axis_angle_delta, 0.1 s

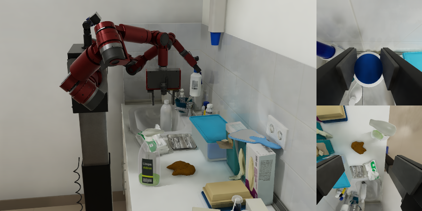R 343 -417 380, 1 0 -100, -100 7 -1, 78. L 665 230 361, 65 2 -76, 2 -100 -1, 34. Camera 138 -1767 859, 13 93 -34, 99 -13 0

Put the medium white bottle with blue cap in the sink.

right position: 1.4 1.4 -1.7; rotation: 0.00 0.00 -1.00 17.0
left position: -4.9 -3.8 -0.4; rotation: -0.39 0.92 0.08 1.2; gripper: 0.0
